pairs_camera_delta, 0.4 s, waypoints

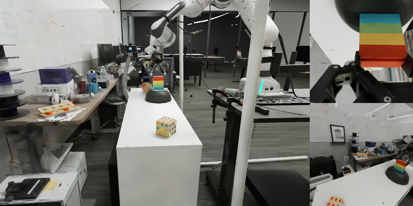R 21 -155 1110, 3 92 -40, 100 -1 6, 64. Camera 321, 1 -96 -30

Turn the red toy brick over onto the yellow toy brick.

position x=+0 y=-5 z=-1 rotation rx=+0.0 ry=-0.1 rz=+0.0 grip=+25
